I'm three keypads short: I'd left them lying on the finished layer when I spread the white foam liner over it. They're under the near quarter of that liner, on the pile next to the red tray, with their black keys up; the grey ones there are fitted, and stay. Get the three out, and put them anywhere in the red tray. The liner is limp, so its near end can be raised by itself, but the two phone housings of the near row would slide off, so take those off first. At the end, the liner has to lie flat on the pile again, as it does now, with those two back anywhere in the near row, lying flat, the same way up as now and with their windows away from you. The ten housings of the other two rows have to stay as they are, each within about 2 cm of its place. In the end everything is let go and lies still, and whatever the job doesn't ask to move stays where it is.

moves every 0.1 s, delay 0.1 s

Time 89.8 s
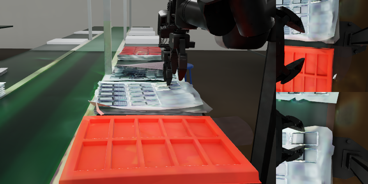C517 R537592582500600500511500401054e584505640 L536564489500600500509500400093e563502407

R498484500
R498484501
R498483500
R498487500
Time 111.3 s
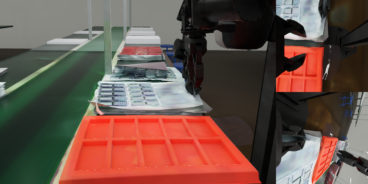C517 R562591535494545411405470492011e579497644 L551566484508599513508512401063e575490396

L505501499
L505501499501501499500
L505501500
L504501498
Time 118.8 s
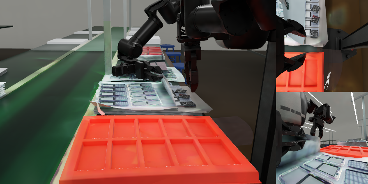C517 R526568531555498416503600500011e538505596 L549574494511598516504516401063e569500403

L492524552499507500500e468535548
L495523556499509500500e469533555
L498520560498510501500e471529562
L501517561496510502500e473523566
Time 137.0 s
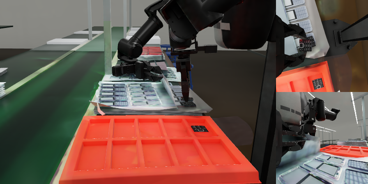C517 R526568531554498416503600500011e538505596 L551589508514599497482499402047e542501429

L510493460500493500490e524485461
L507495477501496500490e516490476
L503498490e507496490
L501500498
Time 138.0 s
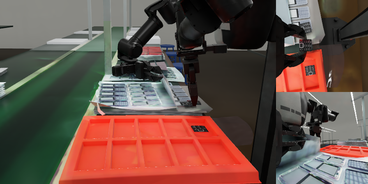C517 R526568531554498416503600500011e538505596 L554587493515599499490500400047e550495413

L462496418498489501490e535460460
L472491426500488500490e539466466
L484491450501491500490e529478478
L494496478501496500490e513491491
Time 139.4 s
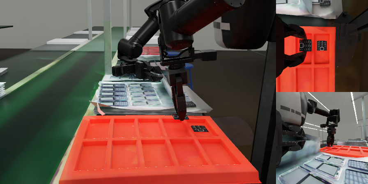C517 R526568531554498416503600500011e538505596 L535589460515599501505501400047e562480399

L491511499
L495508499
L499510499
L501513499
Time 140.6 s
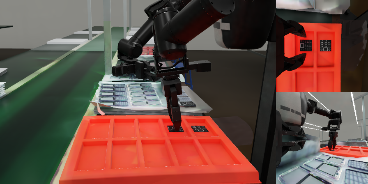C517 R526568531554498416503600500011e538505596 L532597460515599501505500400061e558483402

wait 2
L501494500
L501488500
L498485500
L497484501
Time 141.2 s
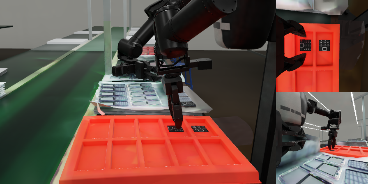C517 R526568531554498416503600500011e538505596 L533594460515599501505500400061e559482401

L498490501
L504493501
L510494500
L512494501
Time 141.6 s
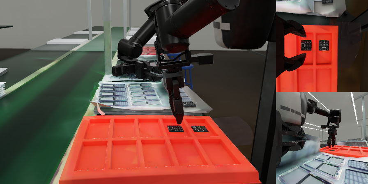C517 R526568531554498416503600500011e538505596 L534591460515599501505500400061e561481400

L511494501
L510495500
L509496500
L507496500
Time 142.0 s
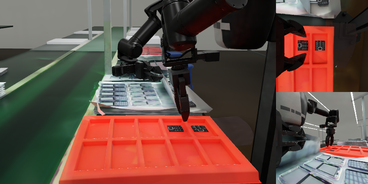C517 R526568531554498416503600500011e538505596 L539589460515599501505500400061e564480398

L507496500
L506497500
L506497500
L506497500
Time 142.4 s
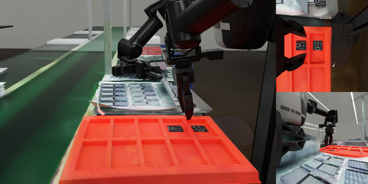C517 R526568531554498416503600500011e538505596 L541587461515599501505500400061e566479397

L505498500
L504498500
L504498499
L504498499
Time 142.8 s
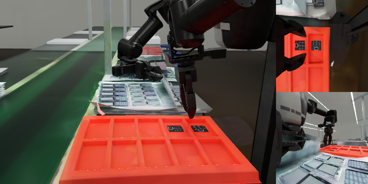C517 R526568531554498416503600500011e538505596 L543586461515599501505500400061e567479396

L504498500
L504499500
L504499500
L504499499
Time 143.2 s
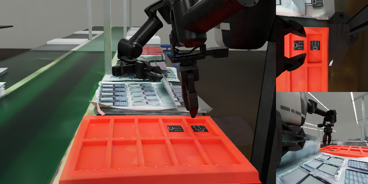C517 R526568531554498416503600500011e538505596 L545586461515599501505500400061e569479396

L503498500
L503498500
L503498500
L504499499
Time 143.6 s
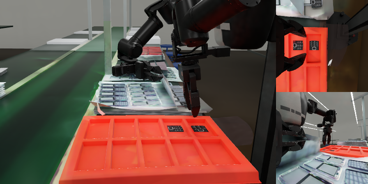C517 R526568531554498416503600500011e538505596 L546585461515599501505500400061e569479395

L504499500
L503499500
hold
hold
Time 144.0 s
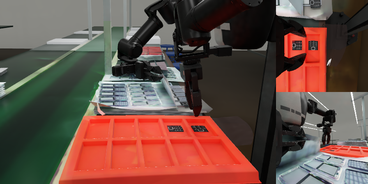C517 R526568531554498416503600500011e538505596 L547585461515599501505500400061e570479395

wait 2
L499500503e498500501
L497500515501499500500e490502505
L495500531503498500500e479504510
L494499544504499500500e470505517
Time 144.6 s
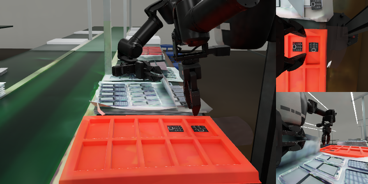C517 R526568531554498416503600500011e538505596 L546585465515599502507501400061e567479397

L494498553505499499500e463506523
L497498559504498499500e459506529
L501499559502498499500e457506535
L507499558502499499500e458504540
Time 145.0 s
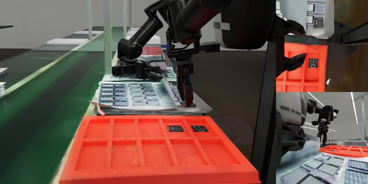C517 R526568531554498416503600500011e538505596 L544585483515599507511505401061e555481404

L510500552500499499500e461502543
L512501545498499500500e464501545
L513501538498500501500e470499545
L514501530497500500500e476498541
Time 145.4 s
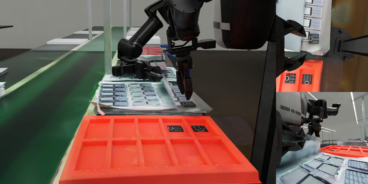C517 R526568531554498416503600500011e538505596 L548585506516598507516504401061e537483423

L512502521496500501500e482498536
L508502515497501502500e487498528
L506501509e493498516
L502500504e497499506
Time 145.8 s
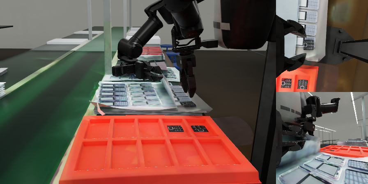C517 R526568531554498416503600500011e538505596 L552586514515599502516500401061e530483436

hold
hold
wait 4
L500505500500499500500
L500511500
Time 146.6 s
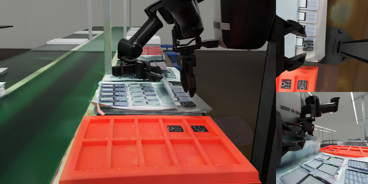C517 R526568531554498416503600500011e538505596 L553586514514599502516500401062e530483438

L501515499
L501515498500499500500
L501513499
L500512499
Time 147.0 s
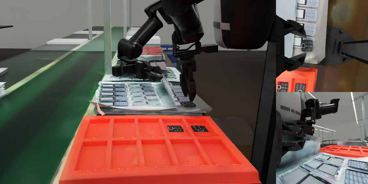C517 R526568531554498416503600500011e538505596 L553591514514599503517500401062e530485438

L500511499500499500500
L501507499
L501504499
L499503500
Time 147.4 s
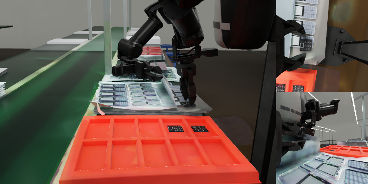C517 R526568531554498416503600500011e538505596 L553594514514599503518500402062e530487439

L499502500500500500474
L500501500500500500474
L501501500500500500481
L501501501500500500490
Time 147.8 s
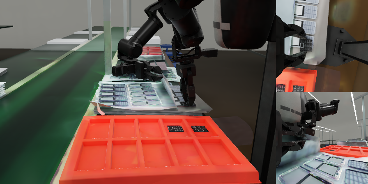C517 R526568531554498416503600500011e538505596 L553595514514599503518500402047e531487439

L500501501500500500490
L501501500500500499490
L501495500
L500488501
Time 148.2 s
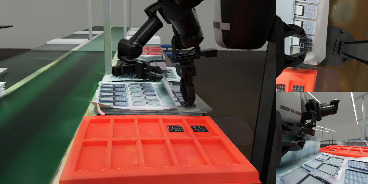C517 R526568531554498416503600500011e538505596 L553595514515599503518500402047e530487439

L499484500
L498484500
L499485500
L499490500
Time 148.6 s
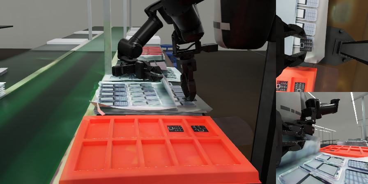C517 R526568531554498416503600500011e538505596 L553589514515599503518500402047e530485438

L498496500
hold
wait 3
L496500489499501501490e501494493
L492499464498503502490e506480476
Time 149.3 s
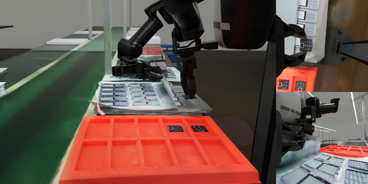C517 R526568531554498416503600500011e538505596 L553588514515599503518500402047e531482435

L492496437497504503490e515466457
L497490424497504501490e525458446
L509486431500503499490e534460446
L515485450502501498490e535470455
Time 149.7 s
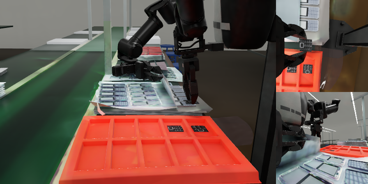C517 R526568531554498416503600500011e538505596 L551585490513599500511498401047e537471421

L515489472502500498490e525483472
L506495490e511493489
L502499498
hold
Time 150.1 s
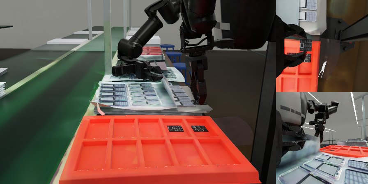C517 R526568531554498416503600500011e538505596 L555581479515599501511500401047e546463410

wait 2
L496503498500501500490e498497502
L484510489500503500490e494490507
L467517475500504500490e491481512
L454516462499503500490e490474515
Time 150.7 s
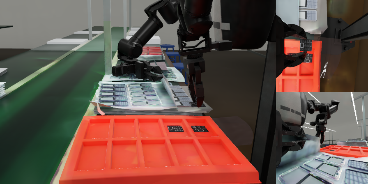C517 R526568531554498416503600500011e538505596 L551584477515599503507502400047e544461412

L449510454e491472516
L453502456e494475514
L468498468e497483509
L485499485e499493504
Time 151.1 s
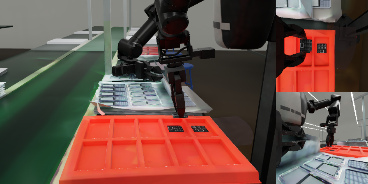C517 R526568531554498416503600500011e538505596 L534587462516599502505501400047e541451417

L497500496
hold
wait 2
R504499500500500505490 L495502500
R508498501499500510490 L489503500
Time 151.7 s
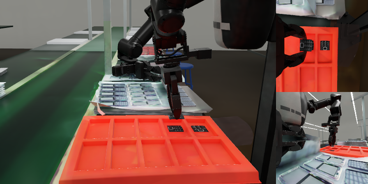C517 R527569531554499416502600500011e538505598 L532587460515599501506500400047e541450418

R509494501498500511490 L485504500
R507495501499500509490 L488504500e499509499
R508495501499499509490 L488504499e499510497
R509496501499500510490 L487505499
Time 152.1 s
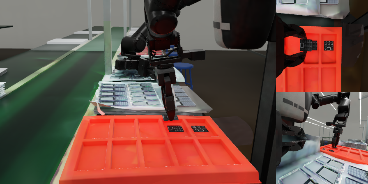C517 R530568532554506416487599499011e540500610 L527588460515599501506500400047e539452420

R510496501498500511490 L485505499
R508496500499500509490 L489504500
R508497500499500509490 L489504500
R509497501499500510490 L487504500
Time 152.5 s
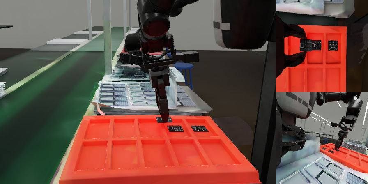C517 R534567532553513416473596498011e544497619 L522590459515599501506500400047e538454421

R510498501499500511490 L485504500
R508498501499499509490 L488504500
R508499501499499509490 L489504500
R510500500499500510490 L488505500
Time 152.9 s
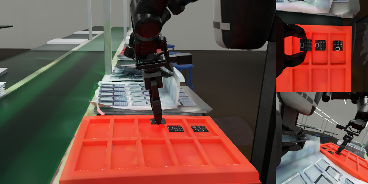C517 R538567533551519416460592497011e549494626 L517591459515599501506500400047e536456424

R511499500498500511490 L486505500
R509499500499500509490 L489504500
R508500500499500507490 L494508501
R508501500499500508490 L499513501
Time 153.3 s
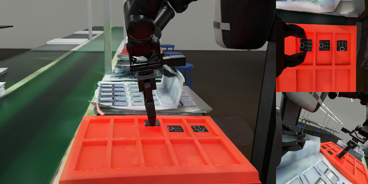C517 R541567533547525416447585496011e554492632 L512593459515599501506500400047e534458426

R506501500499500506490 L501511500
R507500500499500506490 L500506500
R508502500499500509490 L499504501
R509502501499500510490 L499503501500501501516
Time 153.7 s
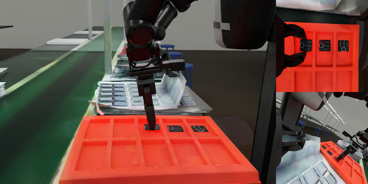C517 R544568533544529415438579495011e557491635 L512596459515599501506500400047e533460427

R510503501499500509490 L500501500500501501516
R510503500499500509490 L501500501500500500512
R510503500499500509490 L500500500500500500505
R510503501499500509490
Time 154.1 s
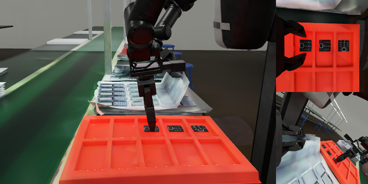C517 R547569533540534415428569494011e562490639 L512597459515599501505500400061e533461427

R510504501499500509490
R510505500500500509490 L499495500
R509505500500500509490 L500490500
R510505501499500510490 L500486500
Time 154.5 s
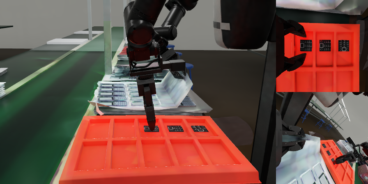C517 R550571534535539415419558493011e567489642 L512596459515599501505500400061e533460427

R510506501499500511490 L501485500
R511507501499500511490 L500485500
R508505500499500508490 L501489499
R508506500499500508490 L501489499
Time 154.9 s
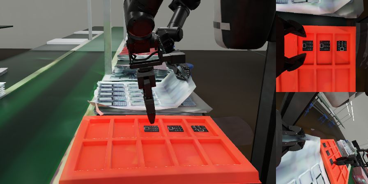C517 R554573534528542414410544492011e572489644 L512590459515599501505500400061e535456426

R508507500499500510490 L501487499
R510508501499500510490 L500485500
R508506501499500507490 L501489500
R507507501499500507490 L501489500
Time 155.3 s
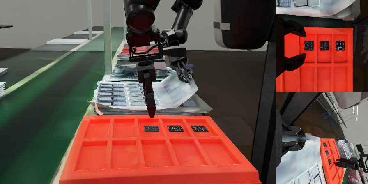C517 R556576534522545413405530492011e575489646 L512585459515599501505500400061e536452424

R508508500499500510490 L501487499
R509509500499500511490 L500485499
R507507500500500508490 L501489499
R507509501500500509490 L501495500
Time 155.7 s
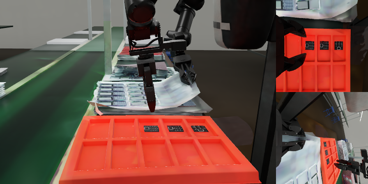C517 R558579534515546413402516492010e578490646 L512580459515599501505500400061e537449423

R508511501499500513490
R508511501499500511490
R507512501499500510490
R507514500499500513490
